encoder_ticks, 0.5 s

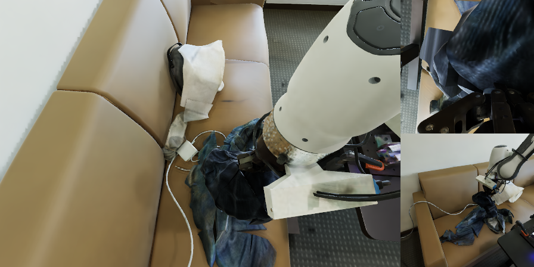R joints 5 17 16 -140 -10 156 106, 447 186 378, 1 1 -100, 98 21 1, 0. Camera 568 312 789, 5 -44 -89, -100 -9 -1
2107,2239,2230,455,1939,3825,3252,0

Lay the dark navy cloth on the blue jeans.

2298,2471,2163,651,1884,3846,3483,0
